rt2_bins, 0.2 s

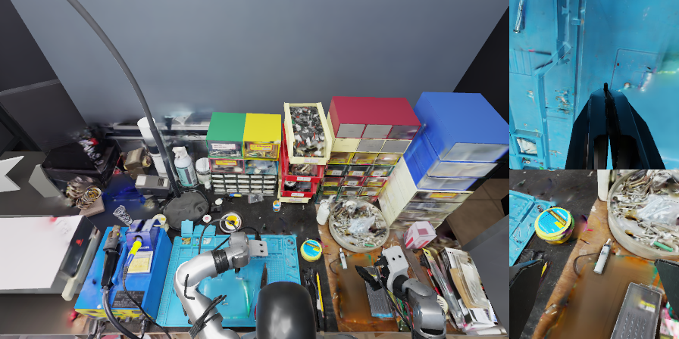R 228 -273 163, 73 35 -58, 38 -92 -7, 82. L 277 114 51, 6 -1 -100, -99 -12 -6, 1. Camera -74 66 935, 65 0 -76, 1 -100 0

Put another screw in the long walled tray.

0 128 128 128 128 128 128 0 152 108 125 128 122 115 255
